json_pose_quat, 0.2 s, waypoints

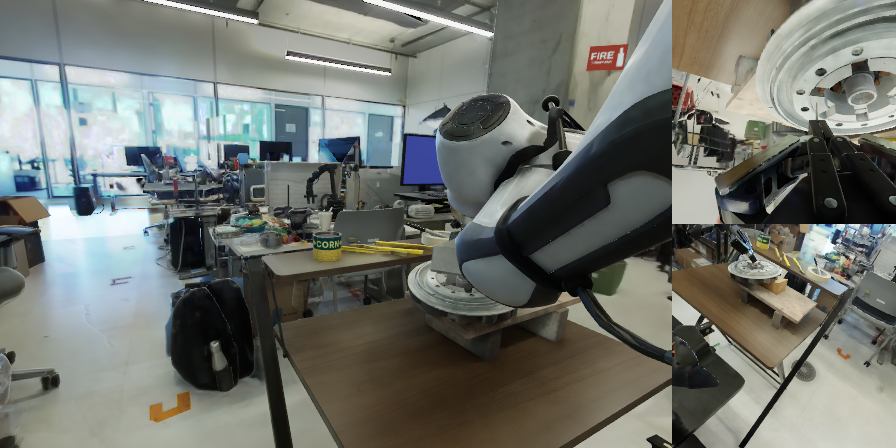R 640 44 178, 40 -64 -65, 82 57 -6, 3. Camera 243 530 358, 89 -40 -20, -40 -91 2
{"arm": {"position": [0.640, 0.044, 0.178], "rotation": [0.356, 0.408, 0.812, -0.217], "gripper": 0.003}}

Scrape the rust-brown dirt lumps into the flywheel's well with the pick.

{"arm": {"position": [0.635, 0.047, 0.175], "rotation": [0.357, 0.410, 0.815, -0.199], "gripper": 0.000}}
